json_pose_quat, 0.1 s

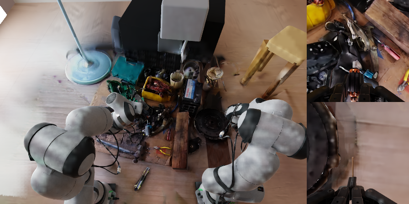R 381 -570 48, 0 -1 -100, 0 -100 1, 3. L 439 64 137, 12 -45 -89, -84 -52 15, 23. Camera -101 10 1187, 54 0 -84, -2 -100 -1
{"right": {"position": [0.381, -0.570, 0.048], "rotation": [0.005, 1.000, 0.002, -0.002], "gripper": 0.003}, "left": {"position": [0.439, 0.064, 0.137], "rotation": [0.174, 0.858, -0.455, 0.164], "gripper": 0.023}}

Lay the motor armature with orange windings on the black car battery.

{"right": {"position": [0.387, -0.586, 0.019], "rotation": [-0.003, 1.000, 0.002, 0.000], "gripper": 0.000}, "left": {"position": [0.468, 0.032, 0.154], "rotation": [0.166, 0.868, -0.434, 0.176], "gripper": 0.000}}
